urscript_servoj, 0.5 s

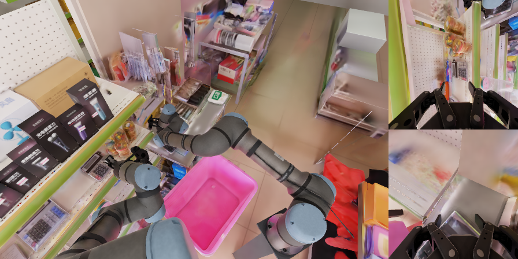R joints -66 -171 -44 -39 105 -43, 857 8 50, 14 34 -93, 93 -37 0, 88. L joints -94 -98 -139 14 120 65, 513 265 434, 67 45 -59, -49 -33 -81, 65. Camera 16 107 1186, 56 -26 -79, -42 -91 0
servoj([-1.1543, -2.9797, -0.7701, -0.6887, 1.8341, -0.7432]) # right
rq_move(0) # right
servoj([-1.6417, -1.7122, -2.4205, 0.2518, 2.0937, 1.1385]) # left
rq_move(64) # left

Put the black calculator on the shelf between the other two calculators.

servoj([-1.1639, -2.9928, -0.8183, -0.6273, 1.8387, -0.7565]) # right
rq_move(1) # right
servoj([-1.6668, -1.6517, -2.4395, 0.2068, 2.0969, 1.1337]) # left
rq_move(67) # left
